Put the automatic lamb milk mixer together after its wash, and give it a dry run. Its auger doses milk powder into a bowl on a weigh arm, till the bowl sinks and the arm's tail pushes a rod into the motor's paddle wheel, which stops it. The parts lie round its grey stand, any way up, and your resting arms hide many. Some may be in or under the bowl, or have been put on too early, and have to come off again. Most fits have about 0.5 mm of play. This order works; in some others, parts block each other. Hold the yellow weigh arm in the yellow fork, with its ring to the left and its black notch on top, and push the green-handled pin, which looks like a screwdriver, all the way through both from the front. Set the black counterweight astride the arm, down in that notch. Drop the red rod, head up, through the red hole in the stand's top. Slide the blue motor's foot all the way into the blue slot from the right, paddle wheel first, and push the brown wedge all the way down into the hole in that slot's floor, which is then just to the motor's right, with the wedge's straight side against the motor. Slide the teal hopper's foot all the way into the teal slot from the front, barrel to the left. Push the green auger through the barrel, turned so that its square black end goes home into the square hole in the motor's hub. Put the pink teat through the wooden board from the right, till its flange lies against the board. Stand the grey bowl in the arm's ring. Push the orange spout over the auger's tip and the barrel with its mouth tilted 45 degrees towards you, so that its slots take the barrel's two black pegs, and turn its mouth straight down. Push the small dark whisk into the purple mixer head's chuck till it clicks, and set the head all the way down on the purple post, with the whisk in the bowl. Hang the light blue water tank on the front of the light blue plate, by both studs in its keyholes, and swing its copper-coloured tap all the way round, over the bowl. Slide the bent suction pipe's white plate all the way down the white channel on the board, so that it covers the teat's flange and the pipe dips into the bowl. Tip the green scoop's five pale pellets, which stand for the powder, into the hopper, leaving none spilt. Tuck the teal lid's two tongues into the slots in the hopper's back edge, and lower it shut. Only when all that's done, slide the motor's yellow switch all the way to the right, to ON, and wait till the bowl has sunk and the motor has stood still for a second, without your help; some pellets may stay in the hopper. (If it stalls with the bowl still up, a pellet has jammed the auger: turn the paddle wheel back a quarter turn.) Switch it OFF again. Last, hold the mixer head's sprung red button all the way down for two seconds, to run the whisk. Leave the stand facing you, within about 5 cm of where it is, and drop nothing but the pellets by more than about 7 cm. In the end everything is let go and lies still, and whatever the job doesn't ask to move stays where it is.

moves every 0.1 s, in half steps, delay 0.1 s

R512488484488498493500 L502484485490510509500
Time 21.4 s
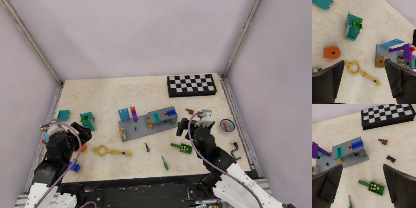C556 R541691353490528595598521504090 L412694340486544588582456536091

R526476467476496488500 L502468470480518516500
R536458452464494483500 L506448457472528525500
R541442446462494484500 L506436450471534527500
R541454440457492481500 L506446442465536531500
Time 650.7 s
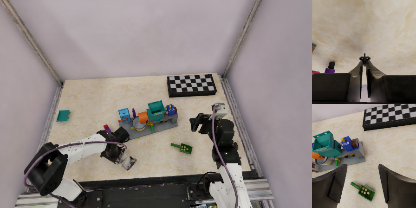C556 R552692360475529592594528517070 L439739330491600502454498411009

L498498509503494503492
L498498507504494505492
L498498507504494505492
L498498507503494503492
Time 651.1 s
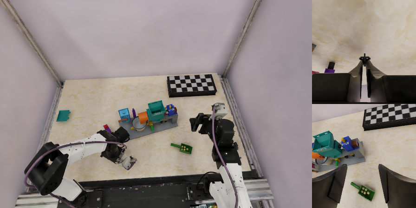C556 R552692360475529592594528517070 L439739330491600502455498411009

L500496508
L502494508
L502494508
L505494509
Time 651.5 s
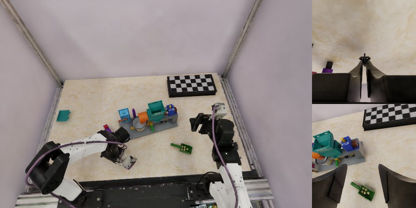C556 R552692360475529592594528517070 L438739330489599502457497410009

L506496507
L506496507
hold
hold
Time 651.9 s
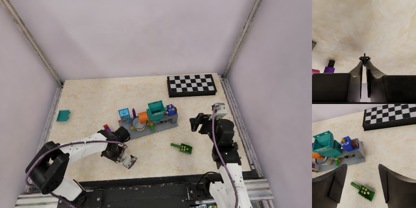C556 R552692360475529592594528517070 L439738331490599504458499409009

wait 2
L499506498
L499512498
L499514498
L499520496
L498524494
L495524491
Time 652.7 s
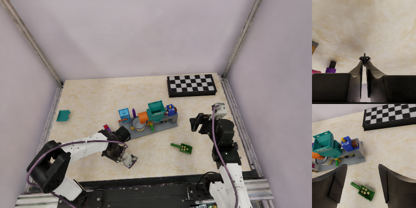C556 R552692360475529592594528517070 L440739332490599504458500409009

L493526490
L490526486
L489526484
L489526484
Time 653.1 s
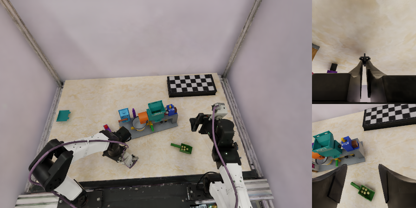C556 R552692360475529592594528517070 L440741333491599505458500409009

L489524484
L490524486
L489520484
L489516484
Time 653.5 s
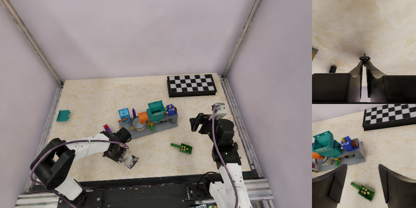C556 R552692360475529592594528517070 L440743333491599505458500409009

L489514484
L489512484
L489512484
L489510484
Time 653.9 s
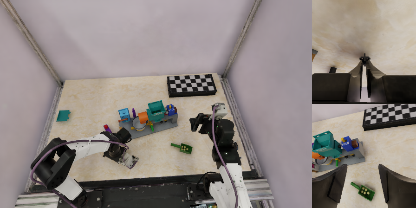C556 R552692360475529592594528517070 L440744333491599505458500409009

L493506490
L496502495
hold
hold
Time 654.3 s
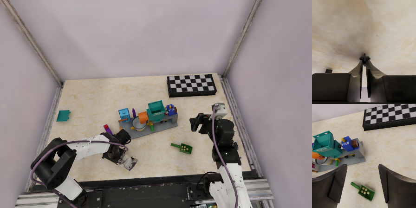C556 R552692360475529592594528517070 L439745331490599503457498410009

hold
L502500499500500500526
L502502499500500500526
L502500499500500500523
hold
L500494500
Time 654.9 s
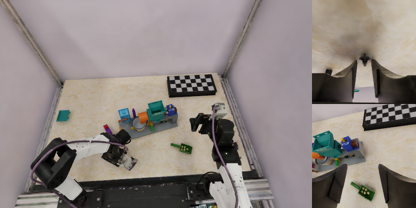C556 R552692360475529592594528517070 L439745331490599503457498410034

L502488499
L502480499
L504470501
L506452500
L511436501
L514440506
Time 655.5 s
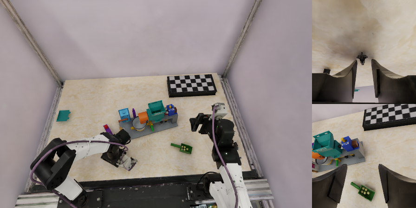C556 R552692360475529592594528517070 L438744330488599502458497409034

L511454503
L506472498
L503480497
L507480502
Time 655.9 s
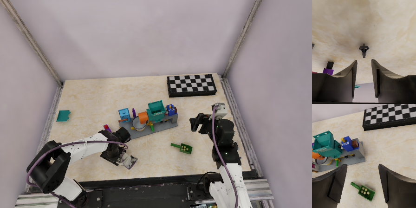C556 R552692360475529592594528517070 L439739331489599502458497409034

L509482504
L510482505
L508486506
L503492503
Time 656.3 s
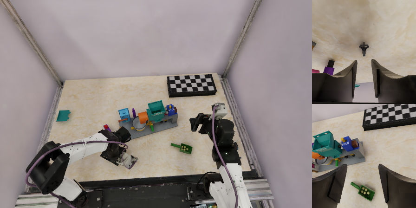C556 R552692360475529592594528517070 L439738331489599503458498409034

hold
hold
hold
hold
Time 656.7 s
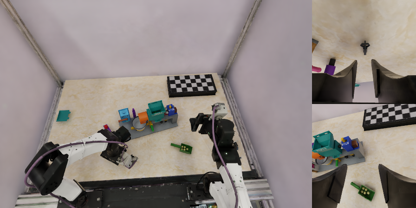C556 R552692360475529592594528517070 L440737331490599503458499409034

L496476509502484499518
L493452519505466496518
L491430528507452494512
L488422529507444494500
